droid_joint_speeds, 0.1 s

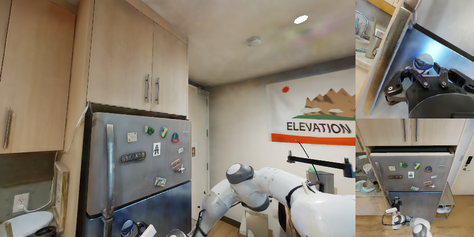R joints -38 87 51 -100 144 111 -72, 763 184 212, 97 15 17, 6 -88 48, 69. Camera 19 541 709, 73 -68 10, -68 -73 1

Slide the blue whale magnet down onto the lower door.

[0.06, -0.01, -0.01, 0.08, 0.03, 0.02, 0.04, 0.47]
